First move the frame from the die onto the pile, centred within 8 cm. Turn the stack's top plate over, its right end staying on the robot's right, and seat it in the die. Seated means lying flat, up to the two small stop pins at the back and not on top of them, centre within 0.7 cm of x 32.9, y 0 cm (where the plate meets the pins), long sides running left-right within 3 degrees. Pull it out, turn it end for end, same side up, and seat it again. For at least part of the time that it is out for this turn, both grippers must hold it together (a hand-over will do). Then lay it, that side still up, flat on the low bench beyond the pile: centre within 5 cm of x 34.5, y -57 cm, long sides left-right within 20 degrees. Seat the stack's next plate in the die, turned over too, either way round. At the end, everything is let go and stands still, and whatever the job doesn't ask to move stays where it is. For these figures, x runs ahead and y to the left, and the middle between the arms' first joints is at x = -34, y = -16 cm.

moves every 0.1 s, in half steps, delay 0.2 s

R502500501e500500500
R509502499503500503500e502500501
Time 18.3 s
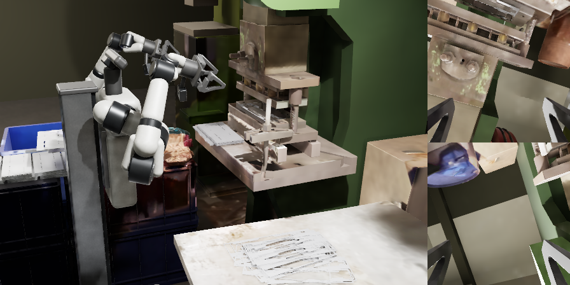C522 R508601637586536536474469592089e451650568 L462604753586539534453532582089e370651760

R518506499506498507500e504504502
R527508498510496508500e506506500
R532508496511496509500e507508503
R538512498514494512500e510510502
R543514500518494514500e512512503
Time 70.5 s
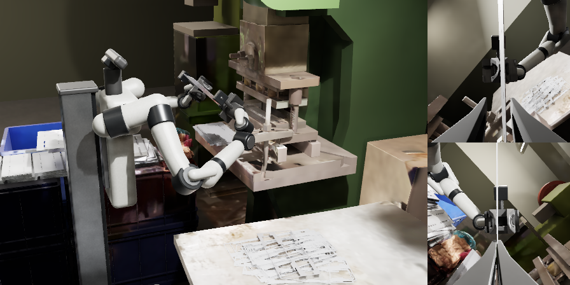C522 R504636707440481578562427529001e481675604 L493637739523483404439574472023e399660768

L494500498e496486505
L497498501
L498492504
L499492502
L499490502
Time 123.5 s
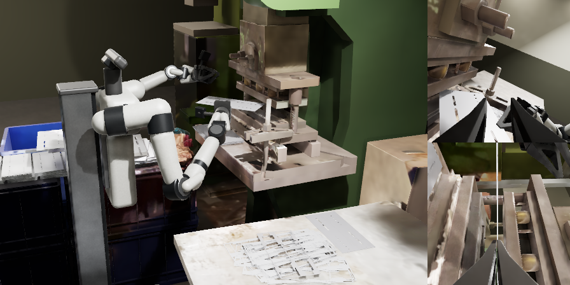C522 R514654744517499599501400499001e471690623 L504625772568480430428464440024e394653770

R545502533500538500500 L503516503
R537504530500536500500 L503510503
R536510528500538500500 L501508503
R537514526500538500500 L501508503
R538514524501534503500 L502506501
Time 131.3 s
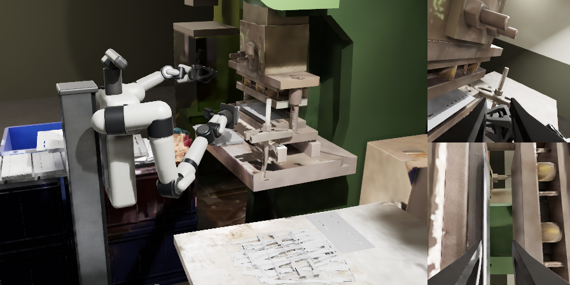C522 R529660750554499584499400499029e465695635 L503625773572481433431467436024e391655769

hold
hold
hold
hold
hold
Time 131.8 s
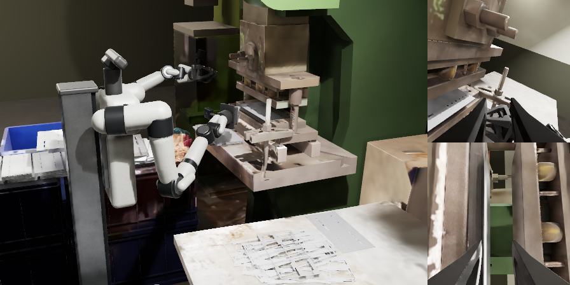C522 R529660750554499584500400499029e465695635 L503625773572481433431467436024e391655769

hold
hold
hold
hold
hold
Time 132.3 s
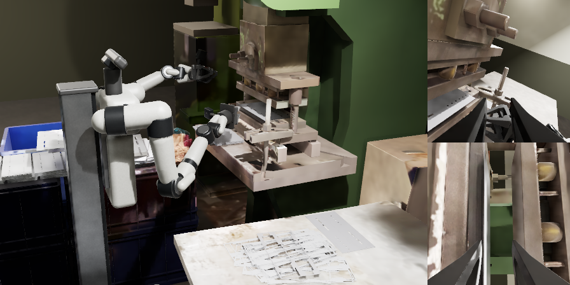C522 R529660750554499584500400499029e465695635 L503625773572481433431467436024e391655769

done
